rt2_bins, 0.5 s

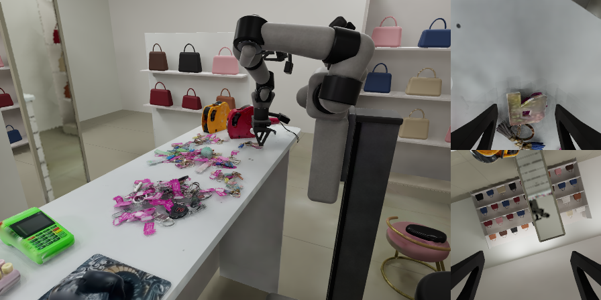R 276 -248 343, 93 1 -37, 10 95 30, 89. L 239 -123 27, 0 0 -100, -35 94 0, 58. Camera -7 964 413, 32 -88 -36, -94 -34 0

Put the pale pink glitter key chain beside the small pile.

0 128 128 128 128 128 128 2 128 128 121 128 128 128 87
